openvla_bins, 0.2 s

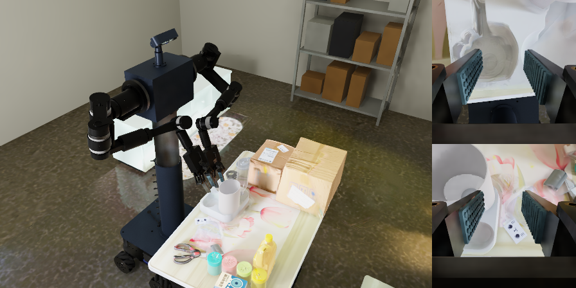R -27 203 1802, 44 85 29, -48 50 -72, 41. L 18 206 2022, 28 89 36, -59 46 -67, 45. Camera 1400, 0 -83 -56

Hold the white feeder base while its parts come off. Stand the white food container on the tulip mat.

137 130 130 128 128 128 128 125 134 127 128 128 128 136
